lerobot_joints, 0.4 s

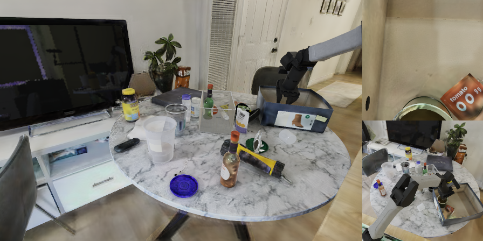R joints -30 141 116 -39 7 22, 468 -278 91, 32 -32 -89, -80 -60 -7, 36. Camera 161 615 433, 68 -57 -46, -64 -76 0
{"j1.pos": -30.4, "j2.pos": 140.9, "j3.pos": 115.9, "j4.pos": -38.5, "j5.pos": 6.5, "j6.pos": 22.1, "grip.pos": 49}

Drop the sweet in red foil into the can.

{"j1.pos": -29.9, "j2.pos": 135.1, "j3.pos": 119.0, "j4.pos": -48.4, "j5.pos": 7.2, "j6.pos": 22.8, "grip.pos": 49}
